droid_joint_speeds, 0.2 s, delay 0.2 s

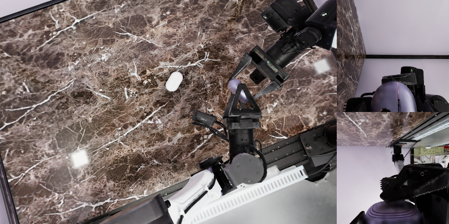R joints 28 93 64 -52 -70 101, 211 -134 194, -32 88 -34, -94 -33 3, 65. L joints -84 131 80 63 -63 -83, 207 -123 197, 94 -35 7, -4 8 100, 66. Camera 126 91 766, 17 -7 -98, -37 -93 0

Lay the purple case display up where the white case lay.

[0.00, 0.00, 0.00, 0.00, 0.00, 0.00, 0.37, 0.00, 0.00, 0.00, 0.00, 0.00, 0.00, 0.42]
